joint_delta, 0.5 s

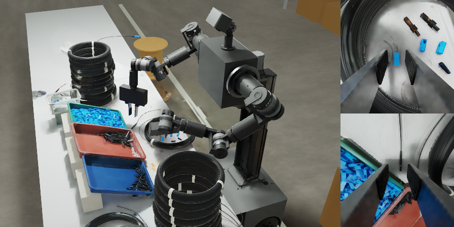R joints 153 -83 33 80 54 -104 13, 438 -232 82, 9 8 -99, -71 71 0, 29. L joints 45 108 106 60 -31 -97 -111, 326 -45 31, -8 -53 -84, -99 16 0, 28. Camera 830 1476 1274, -28 -78 -56, -94 34 0

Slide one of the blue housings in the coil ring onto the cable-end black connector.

R500500500500500500500501 L486477547496449516470501
